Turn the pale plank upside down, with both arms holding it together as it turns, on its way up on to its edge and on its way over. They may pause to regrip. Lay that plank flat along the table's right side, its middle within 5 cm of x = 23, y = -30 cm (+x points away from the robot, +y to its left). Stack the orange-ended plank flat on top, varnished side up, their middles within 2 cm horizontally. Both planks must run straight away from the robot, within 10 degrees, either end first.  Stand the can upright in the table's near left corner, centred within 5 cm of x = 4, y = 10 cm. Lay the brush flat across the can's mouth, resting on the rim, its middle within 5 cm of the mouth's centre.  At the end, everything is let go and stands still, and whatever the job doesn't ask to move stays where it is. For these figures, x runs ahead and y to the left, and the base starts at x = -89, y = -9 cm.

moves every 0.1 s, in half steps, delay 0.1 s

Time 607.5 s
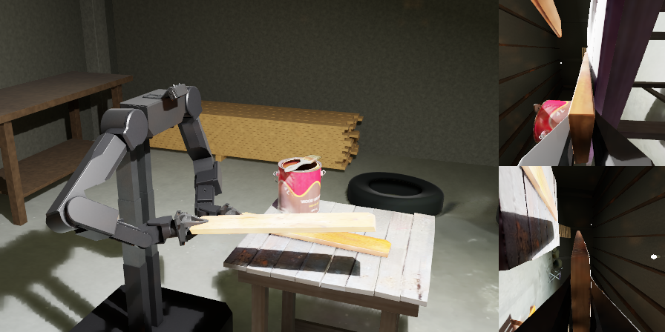C519 R471684630599484498484401504020e381651584 L502712692594497467503600497018e465695784

L492516501
L494514502
L494512502
L496510501
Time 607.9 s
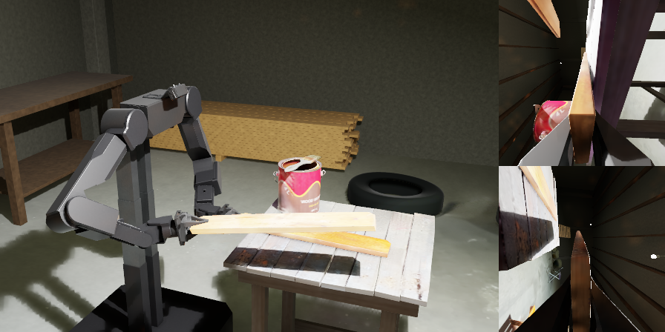C519 R471684630599484498484401504020e381651584 L502712692594497467502600498018e464695783

L496508501
L498506501
L498504501
hold
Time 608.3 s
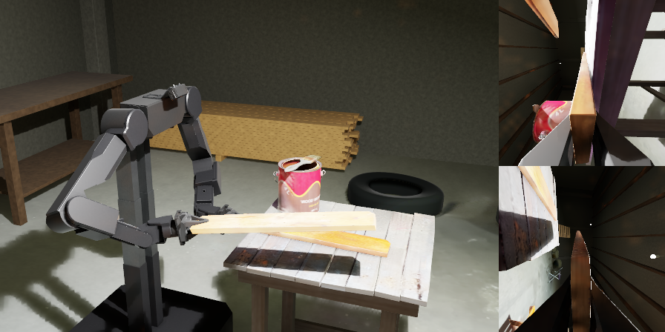C519 R471684630599483498484401504020e381651584 L501713692594498467502600499017e464695783

hold
L500502500500502500528
L500502500500502500528
L501500502500500500525
L501502504502500499505
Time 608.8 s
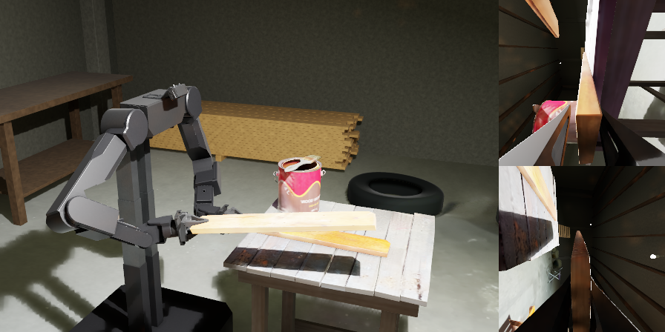C519 R471684630599483498484401504020e381651584 L501713692594498467502600499042e464695783

hold
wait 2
R498502501 L472502511
L444502522
L441506519
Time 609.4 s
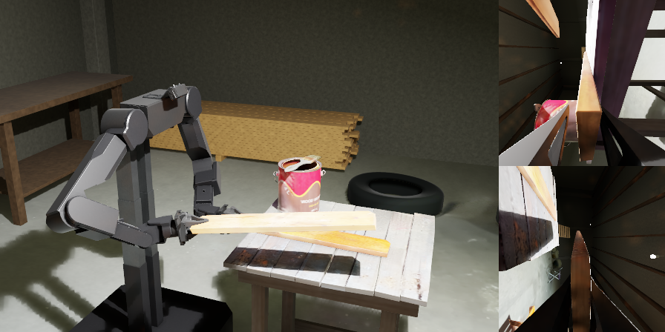C519 R471683630599483498483401504020e381651584 L499713693595497468503600499044e463695784

R490500502500496500490 L437500520
R484498502499492498490 L439490524e449502529
R483502500500494500490 L450494520496504501500e451502528
R473508502500492500490 L469498540498512505500
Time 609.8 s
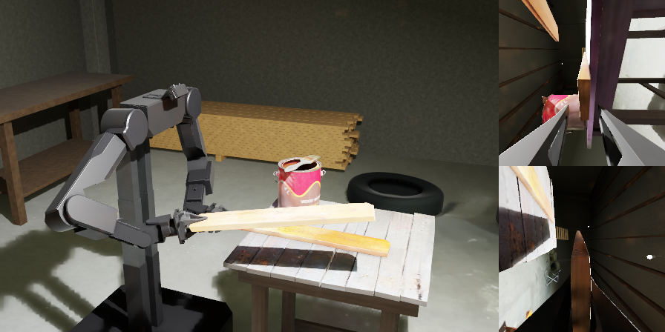C519 R470681630598480501480402503020e381649583 L487714697594498466503600500044e457695790

R461510505500488500490 L497482559498522501500
R467516504497490503490 L504482554499516498500
R463522499498492505490 L507482551499518498507
R455518500501488502490 L502478542494526502507
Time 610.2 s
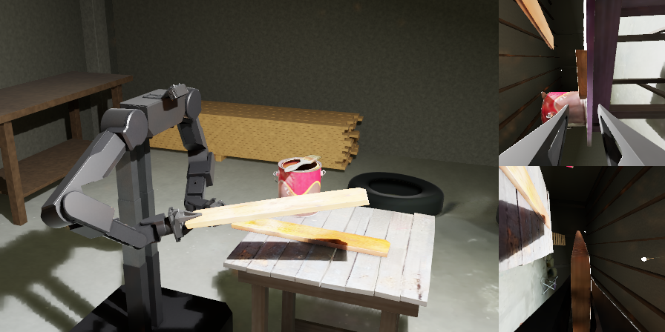C519 R465679631597476508476403502020e379646582 L486714707590498456502600501045e457689802

R454514503499486503490 L511482560500524500500
R453518501497486503490 L516484569502524499500
R449518501499484503490 L510478558496528501500
R453516501497484503490 L511478556499526498500
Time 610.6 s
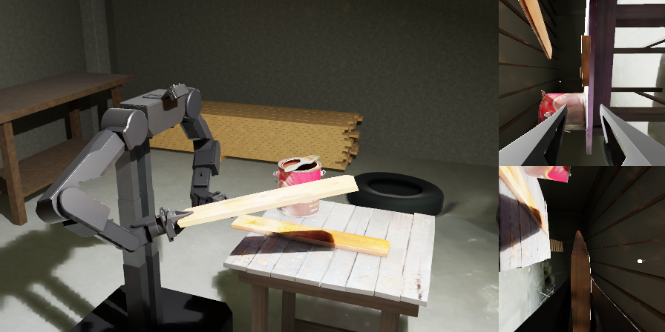C519 R458676632594472519472404499020e377642581 L487712718580500440500600499050e463678814

R457520500498486505490 L521482558500524496507
R457520500500484504490 L520480557499528498507
R460518503500484504490 L520490557503524497500
R466520500500484504490 L524498568507522495500e523434536
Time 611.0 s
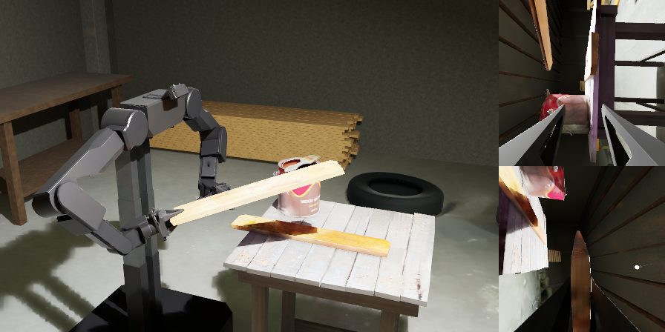C519 R451675633590469531469405496020e376638580 L488708730567498426499600497056e469665824

R467520498500482504490 L522498567504526499500e521438531
R473520498498484505490 L521498565505522496500
R482518492498486505490 L524500572507522495507
R486516491500484504490 L522496569504526499507
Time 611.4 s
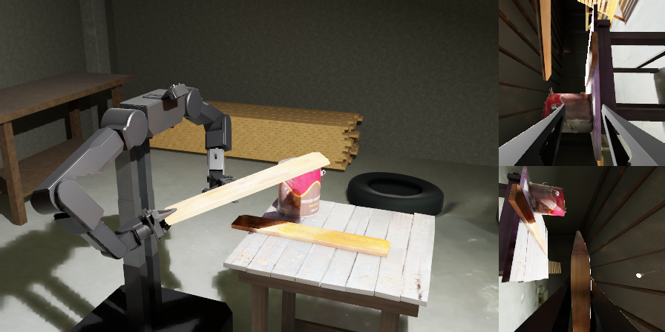C519 R445675635584469544470405492020e377636579 L490706741552498415499600497058e473652830

R484514498500482504490 L523500564507522495505
R484516498500482506490 L527500569507522495500
R483516496500480506490 L521496569503528497500
R485516495500484504490 L520498561506522493500
